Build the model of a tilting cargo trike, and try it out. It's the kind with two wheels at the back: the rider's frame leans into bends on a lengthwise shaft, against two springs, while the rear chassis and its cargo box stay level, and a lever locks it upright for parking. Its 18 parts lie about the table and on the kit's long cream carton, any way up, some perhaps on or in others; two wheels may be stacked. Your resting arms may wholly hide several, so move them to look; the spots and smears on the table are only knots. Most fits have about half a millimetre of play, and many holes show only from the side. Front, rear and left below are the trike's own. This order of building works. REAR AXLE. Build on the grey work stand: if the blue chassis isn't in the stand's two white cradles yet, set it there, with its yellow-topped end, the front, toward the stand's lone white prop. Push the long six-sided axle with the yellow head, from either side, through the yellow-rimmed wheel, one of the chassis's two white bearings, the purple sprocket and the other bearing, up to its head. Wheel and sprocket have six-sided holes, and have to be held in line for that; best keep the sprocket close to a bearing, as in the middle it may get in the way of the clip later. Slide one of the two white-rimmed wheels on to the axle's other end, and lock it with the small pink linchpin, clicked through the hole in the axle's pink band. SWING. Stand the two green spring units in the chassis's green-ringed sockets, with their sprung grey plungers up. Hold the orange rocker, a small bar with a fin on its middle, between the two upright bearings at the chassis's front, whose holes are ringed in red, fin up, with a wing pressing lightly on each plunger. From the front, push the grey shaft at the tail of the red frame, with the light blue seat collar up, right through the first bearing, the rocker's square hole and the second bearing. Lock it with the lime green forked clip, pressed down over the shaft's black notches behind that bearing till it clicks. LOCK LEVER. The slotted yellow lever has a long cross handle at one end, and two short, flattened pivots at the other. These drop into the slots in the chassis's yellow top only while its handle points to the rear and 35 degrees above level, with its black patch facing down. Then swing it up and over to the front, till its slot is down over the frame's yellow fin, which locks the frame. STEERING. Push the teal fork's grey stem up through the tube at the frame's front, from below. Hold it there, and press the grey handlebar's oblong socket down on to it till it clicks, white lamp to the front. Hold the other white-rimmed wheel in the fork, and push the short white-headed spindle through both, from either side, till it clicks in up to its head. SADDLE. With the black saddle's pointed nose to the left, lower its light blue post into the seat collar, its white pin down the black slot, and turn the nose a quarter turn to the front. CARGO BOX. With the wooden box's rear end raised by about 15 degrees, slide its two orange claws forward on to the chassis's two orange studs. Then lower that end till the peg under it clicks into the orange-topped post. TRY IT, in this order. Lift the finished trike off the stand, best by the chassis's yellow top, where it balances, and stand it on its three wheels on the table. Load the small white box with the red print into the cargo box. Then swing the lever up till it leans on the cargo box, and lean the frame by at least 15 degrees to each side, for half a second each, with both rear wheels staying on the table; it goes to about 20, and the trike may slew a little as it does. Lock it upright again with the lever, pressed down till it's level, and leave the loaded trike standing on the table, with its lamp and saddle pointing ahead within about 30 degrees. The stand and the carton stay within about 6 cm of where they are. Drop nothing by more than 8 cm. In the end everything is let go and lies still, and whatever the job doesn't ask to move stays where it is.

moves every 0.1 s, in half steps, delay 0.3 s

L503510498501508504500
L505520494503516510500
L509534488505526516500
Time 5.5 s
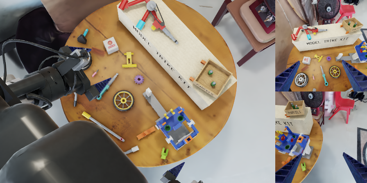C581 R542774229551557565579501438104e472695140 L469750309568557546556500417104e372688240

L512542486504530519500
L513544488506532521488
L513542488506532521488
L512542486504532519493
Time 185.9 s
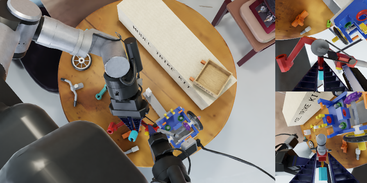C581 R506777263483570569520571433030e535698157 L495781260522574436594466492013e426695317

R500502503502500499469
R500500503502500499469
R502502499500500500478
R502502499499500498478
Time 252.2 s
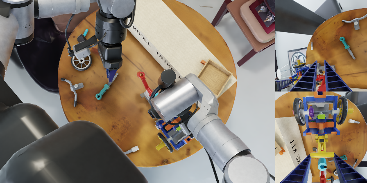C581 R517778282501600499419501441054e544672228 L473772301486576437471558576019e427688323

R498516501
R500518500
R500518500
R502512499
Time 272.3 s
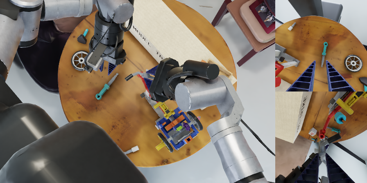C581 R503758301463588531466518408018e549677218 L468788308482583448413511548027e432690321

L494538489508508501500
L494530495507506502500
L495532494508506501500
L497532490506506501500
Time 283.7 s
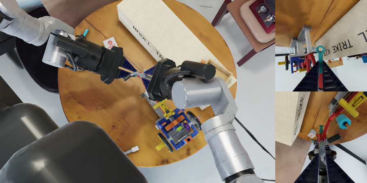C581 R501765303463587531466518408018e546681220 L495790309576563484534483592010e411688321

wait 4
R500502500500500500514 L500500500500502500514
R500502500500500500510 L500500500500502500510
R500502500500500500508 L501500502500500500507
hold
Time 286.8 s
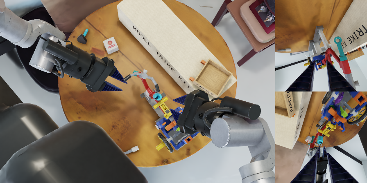C581 R524758276463588531466518408027e560673193 L484790297570567476560462570029e404685322

R542498446 L491508462514520499500
R543500445 L492508463513520500500
R543500445 L492508463513520500500
R545500443 L491508462514520499500
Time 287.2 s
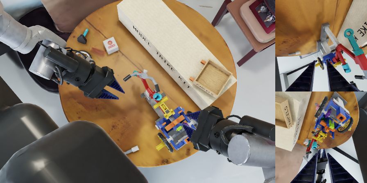C581 R533758265463587531466518408027e561672182 L482792290567570474569455557029e403686320

R546500445 L491508462514518499500
R545500446 L492508463514518499500
R546500445 L494508465514520499500
R546500445 L494508465512520499500
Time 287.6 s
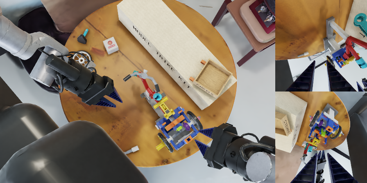C581 R542758253462587531466518408027e561669173 L480794283563573472576450541029e401688319

R529500468e494504479 L496510461516524498500
R510502490e495508494 L495514456520528500500
L499512456520528500500
L503512460522530499500
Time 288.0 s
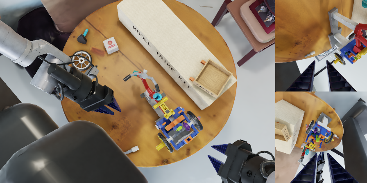C581 R550758244463588531466518408027e561667168 L478796276558576471581446521029e401690316

L506512461522530499500
L507512462522530499500
L509512466520530497500
L510514467522530499500
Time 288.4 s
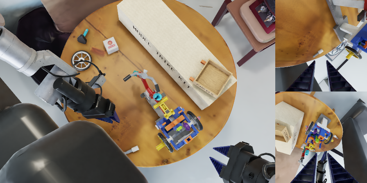C581 R550758244463587531466518408027e560668167 L478799269553580472583444498029e402694314

L511514472522530499500
L516512471522530499500
L515514474522530499500
L517512472522530499500e532522483
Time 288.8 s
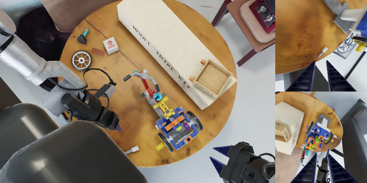C581 R550758244463587531466518408027e560668167 L480802262547584474578446468029e409698312

L513516478523530500500e531522482
L515514476520528500500
L516516478522530499500
L516516478523530498500
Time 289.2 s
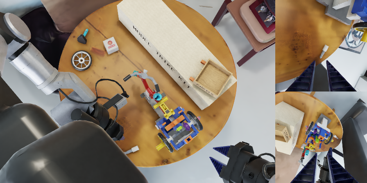C581 R550758244463587531466518408027e560668167 L482804257543588478569452446029e415701310

L516516478523530500500
L514516479520528500500
L510510487514518499500
L505512494510510500500
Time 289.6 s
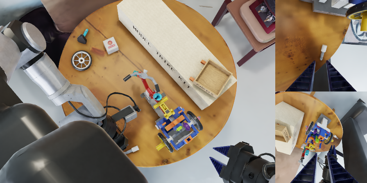C581 R550758244463587531466518408027e560668167 L486808252539591484553464423029e424705306

L508514494507510500500
L508512494507510500500
L505510496506506501500
L505510496504506499500
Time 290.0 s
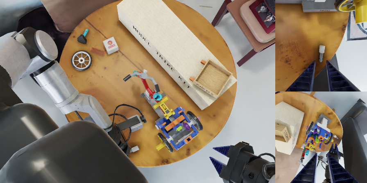C581 R550758244463587531466518408027e560668167 L488810249538592487544470416029e430707302

L505510496504506499500
L505508494504506499500
L505506496504506499500
L503504500
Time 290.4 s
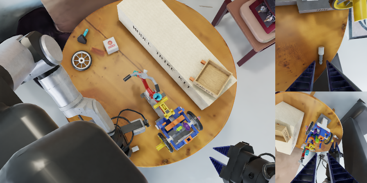C581 R550758244463587531466518408027e560668167 L489812248537592488541473413029e432708300

hold
hold
hold
hold
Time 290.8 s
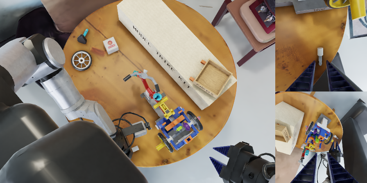C581 R550758244463587531466518408027e560668167 L489813248537592489539474412029e434708299

L503516498505500496495
L509528496507500492495
L504532492505498494500
L503526498505498494500
Re501500502 L500514497e496508485
Re501500502 L497504500e509498498
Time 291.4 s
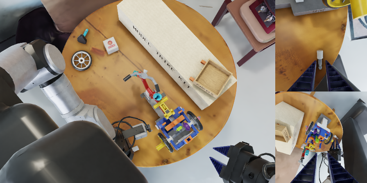C581 R550758244463587531466518408027e560668167 L491817247541591493537476410025e433710295

L502506499502500499500
Re501500502 L503506498e508502494
L500506497
L502506499
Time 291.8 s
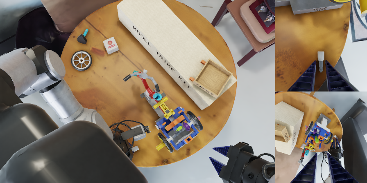C581 R550758244462587531466518408027e560668167 L492819247543590495537477410024e433711292

L506508498
L504510499
L504510499e492506486
L503510500e489508486
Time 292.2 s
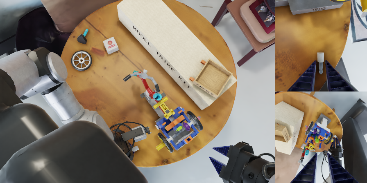C581 R550758244463587531466518408027e560668167 L492821247543590495537477410024e434712291

L503508498
L502504499500500500476
L502500499500500500476
L500500500500500500485
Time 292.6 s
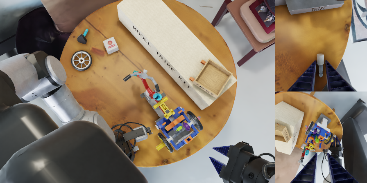C581 R550758244463587531466518408027e560668167 L493823247543590495537477410024e434713289

L500500500500500500485
L499500498500500500485
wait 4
L502470499
Re501500502 L500470500e500492523
L504456499
L498470501
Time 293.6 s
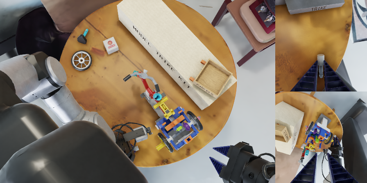C581 R550758244463587531466518408027e560668167 L492821246543590495537478410016e434712290

L502486499
hold
L498500504
hold
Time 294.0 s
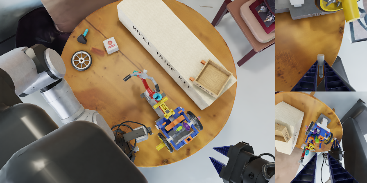C581 R550758244463587531466518408027e560668167 L493815246543590495537477410016e433711293

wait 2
L501500504500494500490e497500500
L503500518497480502490e493502498
L504502532494462505490e485504496
L501502552492442509490e479506496
L492504566488426511490e475506494
L483506580488414514490e470506493
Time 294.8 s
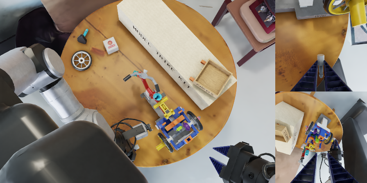C581 R550758244463587531466518408027e560668167 L494815250542591499550476417016e432711293

L467508590486406515490e466506491
L453508593489398516490e461506492
L432510596490394517490e461504492
L419508589490392517490e458502491
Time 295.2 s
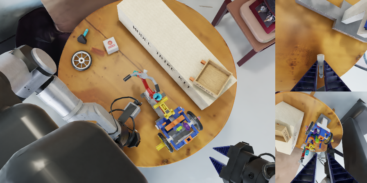C581 R550758244463587531466518408027e560668167 L491816263531594511586477455016e427712292

L405506587494394519490e458502491
L399502571496398518490e460500490
L394500562499404518490e460500490
L397498550500412517490e463498490
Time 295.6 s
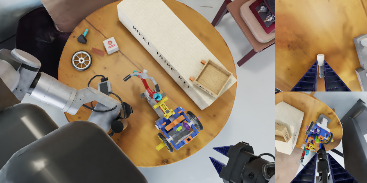C581 R550758244463587531466518408027e560668167 L474818284502598520591490541016e418713290

L408496537502424516490e468498491
L419494529501440514490e472498493
L442494519500456510490e479498496
L463496510502472506490e488498497
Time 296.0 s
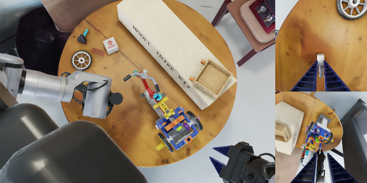C581 R550758244463587531466518408027e560668167 L453817295479597513549499587016e411713289

L487500502501490502490e494500499
L496500501
hold
hold
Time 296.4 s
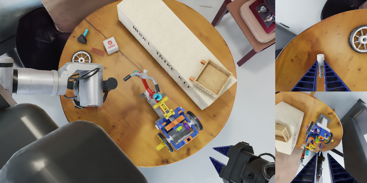C581 R550758244463587531466518408027e560668167 L445816298472595509529500596016e408712288

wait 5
L500510500498500501490
L499518498496500501490
L502518499496500501490
L500510500
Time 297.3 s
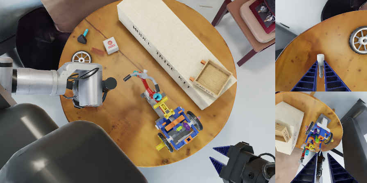C581 R550758244463587531466518408027e560668167 L445817298471595508529501596016e408712288

L503508500
L502510499
L502508499
L502508499
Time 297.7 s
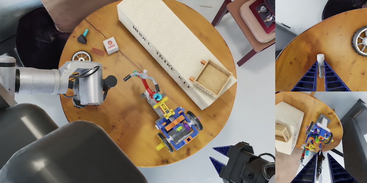C581 R550758244463587531466518408027e560668167 L444820298471595506529502596016e410713288

L503512498
L503510498
L502504499
hold
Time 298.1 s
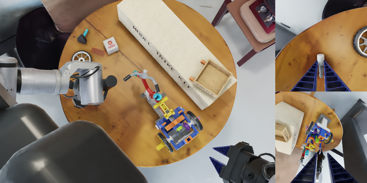C581 R550758244463587531466518408027e560668167 L444822298471596506529502596016e411713288

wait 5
L500502500500500500514
L500500500500500500510
L500500500500500500507
hold
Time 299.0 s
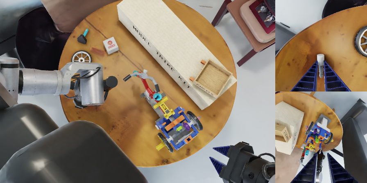C581 R550758244463587531466518408027e560668167 L445822298471595506529502596018e411713287

hold
hold
L503490500
L504478499
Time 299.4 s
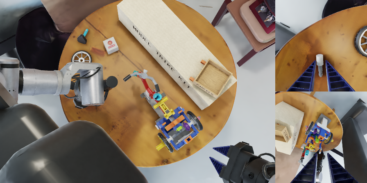C581 R550758244463587531466518408027e560668167 L445822298471596506529502596026e411713288

L509462498
L513450498
L512466499
L503490500
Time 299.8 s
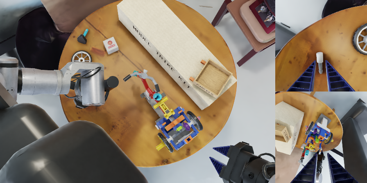C581 R550758244463587531466518408027e560668167 L445819297471595506529503596026e411713288

L496500501
hold
hold
hold
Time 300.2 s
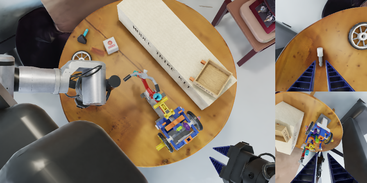C581 R550758244463587531466518408027e560668167 L447814297471596506530502596026e408712289

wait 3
L494500512500494493500
L492498523499490486500
L489496538500484480500
L490496543501482474500
L485496549501480474540
L485496544500480473540
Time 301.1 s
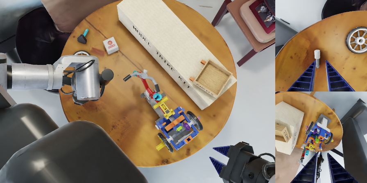C581 R550758244463587531466518408027e560668167 L446814301480598504522501597026e402710290

L486494548501480472540
L485494546500480473534
L486496548500480473521
L482498549501480474508
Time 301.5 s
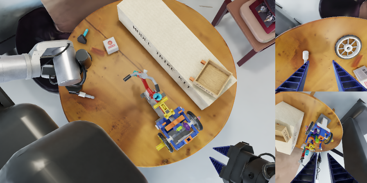C581 R550758244463587531466518408027e560668167 L443813311500600502507498600071e391704291

L484498529500488487500
L486498525502490489500
L495498526500488483500
L484500532501486484500
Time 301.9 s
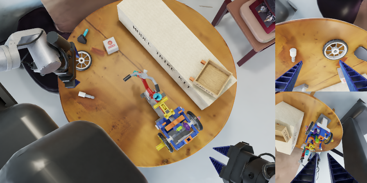C581 R550758244463587531466518408027e560668167 L440812320516599503495498600091e384700291

L490500520501492492500
L492506513501496494500
L500508513500496493500
L498508514501494494500
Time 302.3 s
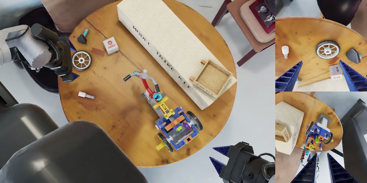C581 R550758244463587531466518408027e560668167 L439812324526597505487499599092e382698291

L500506513501496494500
L502506509501496494500
L502506509499496496500
L503506508499496496500
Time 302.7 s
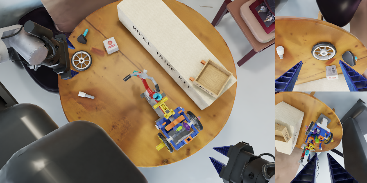C581 R550758244463587531466518408027e560668167 L439813327530595506483499599092e382698292

L503504508501498494500
L503504500
hold
L503500498
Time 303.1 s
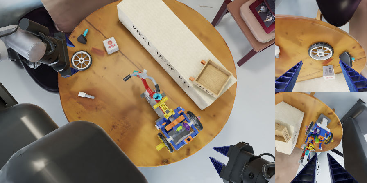C581 R550758244463587531466518408027e560668167 L439814329534594507481500598092e382698292

L503500498
L504500499
L503500498
hold
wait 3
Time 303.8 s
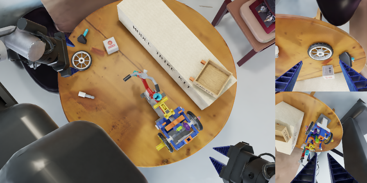C581 R550758244463587531466518408027e560668167 L439814329534594507481500598092e383699292

L506516501500504503500
L512528503500508503500
L514528505500506500500
L508524504500504500500
L504520502500504500500
L504512505
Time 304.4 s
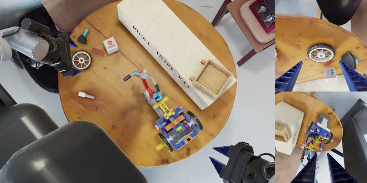C581 R550758244463587531466518408027e560668167 L441817329534594506484500599092e386701293

L502510503
L504510502
L504510502
L502510503
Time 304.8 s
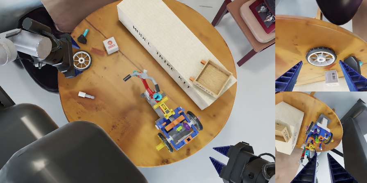C581 R550758244463587531466518408027e560668167 L442821329534594505487500599092e391703293

L502506503
L502506503
L504506505
L501502504500500500460
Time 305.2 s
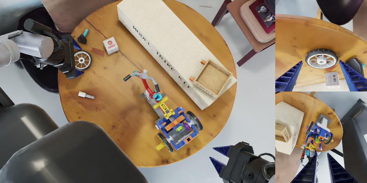C581 R550758244463587531466518408027e560668167 L443823329534594504487500599092e393705293

L499500506500500500460
L498500504500500500460
L500500503500498500460
L501500502500498500460
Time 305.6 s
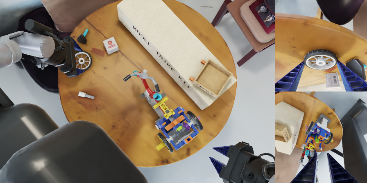C581 R550758244463587531466518408027e560668167 L443824329534594504487500599079e394705293

hold
hold
hold
hold
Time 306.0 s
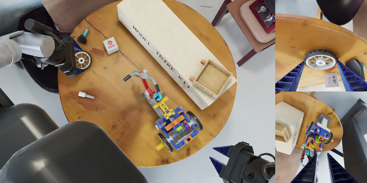C581 R550758244463587531466518408027e560668167 L443824330534594505487500599079e394705294

R488498507505496494500 L502474499
R478496514512490489500 L505448496
R464496515516486488500 L515436486500506497490
R465498514518488487500 L528436474500508493490
R464496515517488490500 L528436474498508491490
R464496515517488490500 L529438476500508493490
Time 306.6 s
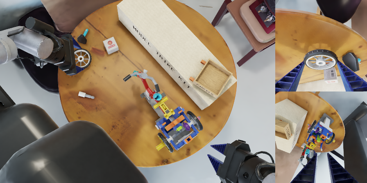C581 R547757247467587536472527408027e560667165 L445816329534594505487500599079e387701294

R465496516518486487500 L531440474500506493490
R462496513518488487500 L533440470498506491490
R464496515518488487500 L531440474500506493490
R462496513516486488500 L532440473500506493490
